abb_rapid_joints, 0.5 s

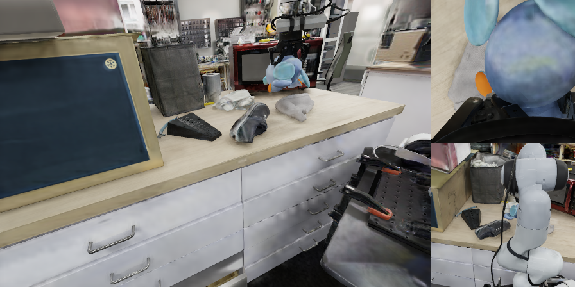R joints -24 -3 12 -129 -7 130 45, 519 -129 175, 5 -10 -99, 82 58 -2, 55. Camera 192 565 283, 65 -58 -48, -70 -71 -9
MoveAbsJ [-23.8,-3.1,11.7,-128.6,-6.8,129.9,45.4], vmax, fine, tool0;
g_MoveTo 54.8;

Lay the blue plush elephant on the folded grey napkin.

MoveAbsJ [-26.7,-9.7,6.3,-137.1,-5.1,134.2,35.0], vmax, fine, tool0;
g_MoveTo 54.9;
